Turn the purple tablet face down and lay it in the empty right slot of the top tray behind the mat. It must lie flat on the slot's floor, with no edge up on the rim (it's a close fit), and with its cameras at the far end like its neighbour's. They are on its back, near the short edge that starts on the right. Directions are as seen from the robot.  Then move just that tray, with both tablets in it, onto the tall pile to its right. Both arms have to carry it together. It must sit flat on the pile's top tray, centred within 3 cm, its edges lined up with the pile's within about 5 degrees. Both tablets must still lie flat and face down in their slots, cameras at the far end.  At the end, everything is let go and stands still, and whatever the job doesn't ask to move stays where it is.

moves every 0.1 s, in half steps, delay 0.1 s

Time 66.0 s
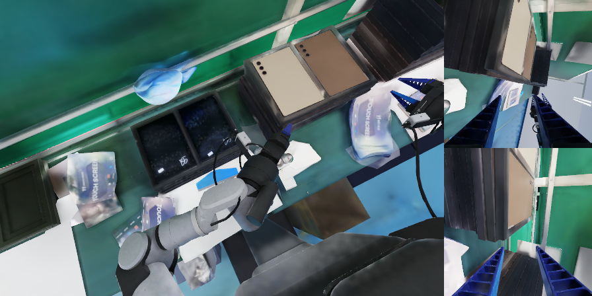C578 R642645337447543573475410535050e654562251 L550644297550538578515408535050e456630212

L494512500
L494512500
L496512500
L496512500
L496508500
L498506499
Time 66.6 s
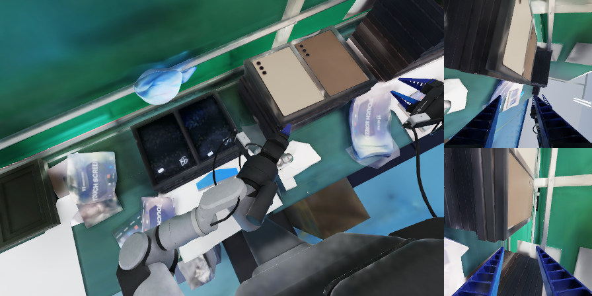C578 R641645336447543573476410535050e654562251 L550645297550539578515408536050e456630211

L498504499
hold
hold
hold
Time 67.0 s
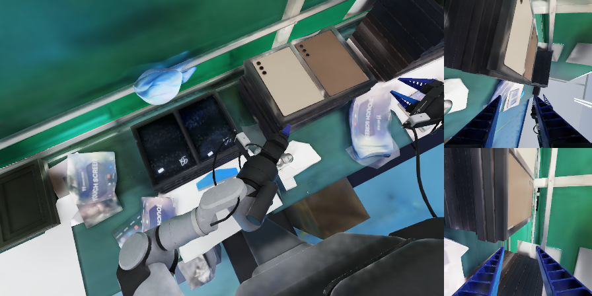C578 R641645336447543573476410535050e654562251 L550645297550539577515408536050e456630211

hold
hold
hold
hold
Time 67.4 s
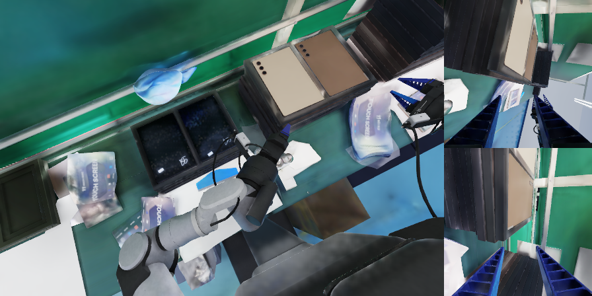C578 R641645336447543573476410535050e654562251 L550645297550539578516408537050e456630211

hold
hold
hold
hold
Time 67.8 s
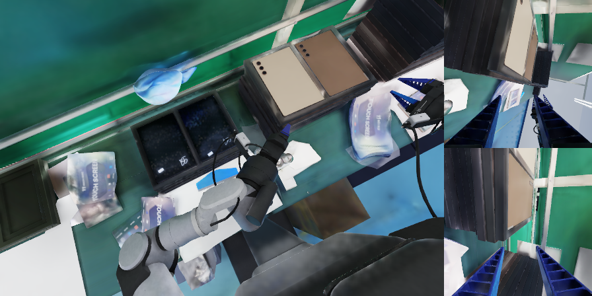C578 R641645336447543573476410535050e654562251 L550645297550539578516408537050e456630211

hold
hold
hold
hold
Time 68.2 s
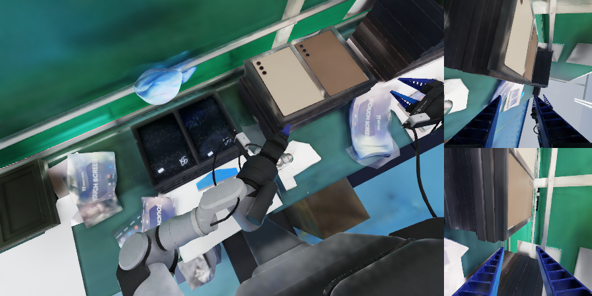C578 R641645336447543573476410535050e654562251 L550645297549539578516408537050e456630211

done
